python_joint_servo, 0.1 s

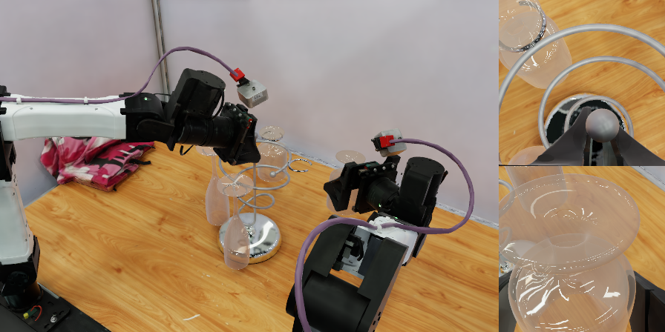R joints -1 101 66 25 -61 -1, 459 -168 218, 50 86 -9, 85 -51 -14, 67. L joints -43 95 87 -17 -14 -5, 395 1 262, 81 -40 -44, -45 -89 -1, 5. Camera -237 -397 820, 66 43 -62, 55 -84 0
right.servo_j([-0.024, 1.756, 1.145, 0.437, -1.058, -0.025])
right.gripper.move(0.067)
left.servo_j([-0.745, 1.664, 1.515, -0.301, -0.249, -0.088])
left.gripper.move(0.005)

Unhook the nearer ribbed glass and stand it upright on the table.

right.servo_j([0.001, 1.800, 1.305, 0.429, -0.776, 0.364])
right.gripper.move(0.052)
left.servo_j([-0.745, 1.664, 1.515, -0.302, -0.249, -0.091])
left.gripper.move(0.018)
